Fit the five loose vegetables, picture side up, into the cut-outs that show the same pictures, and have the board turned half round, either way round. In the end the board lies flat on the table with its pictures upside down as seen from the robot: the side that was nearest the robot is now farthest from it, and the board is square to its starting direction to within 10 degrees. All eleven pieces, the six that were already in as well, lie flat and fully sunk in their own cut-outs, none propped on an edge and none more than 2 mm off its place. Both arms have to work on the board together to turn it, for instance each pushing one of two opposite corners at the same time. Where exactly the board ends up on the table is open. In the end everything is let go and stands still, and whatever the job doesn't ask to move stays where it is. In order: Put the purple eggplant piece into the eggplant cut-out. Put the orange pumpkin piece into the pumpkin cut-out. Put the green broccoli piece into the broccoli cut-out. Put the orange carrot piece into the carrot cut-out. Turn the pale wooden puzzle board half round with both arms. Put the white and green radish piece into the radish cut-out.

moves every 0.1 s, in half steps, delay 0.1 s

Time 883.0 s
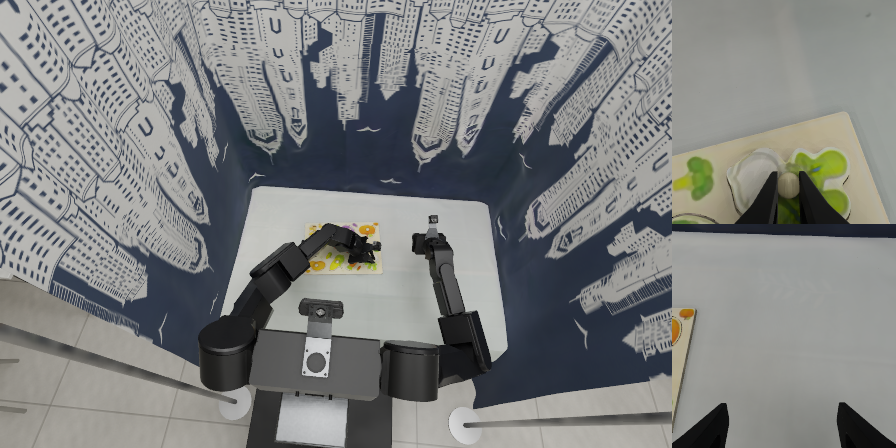C560 R583793407490571570600508506059e610775300 L543819394567573486477501403011e449769363

L495504503
L495504503
L495504503
L495504503
L495504503
L495504503
L495504503
L495504503
L495504503
L493496505
L492490506
L495494505
L497498503
L498502502
L498506502
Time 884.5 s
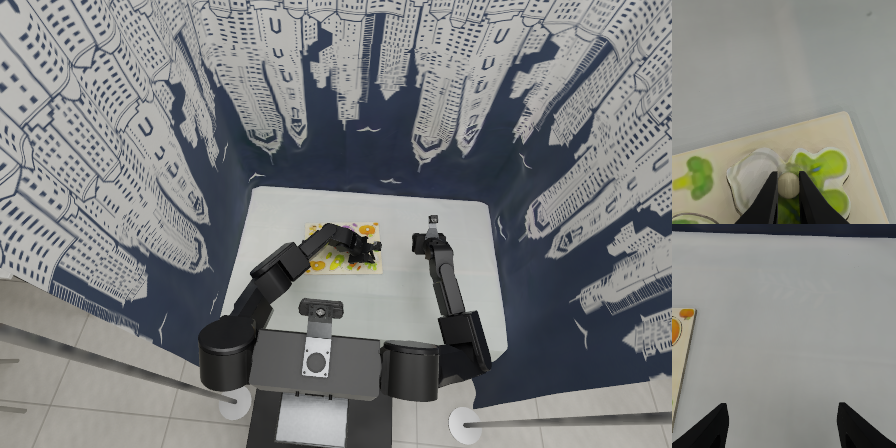C560 R583793407490571570600508506059e610775300 L543819394566574486478501403011e450769363

L496506501
L496506501
L496506501
L494506501
L494506501
L496506501
L496506501
L496506501
L494506501
L494506501
L496506501
L494506501
L496506501
L493498503502502500500
L493490505
L495494505
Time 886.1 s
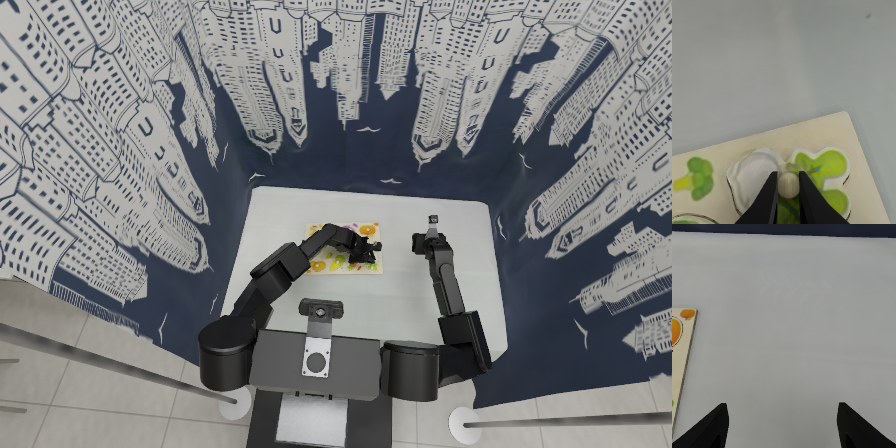C560 R583793407490571570600508506059e610775300 L543819394567573486477502403011e450769363

L497498503
L498502502
L498506502
L498506502
L496506501
L496506501
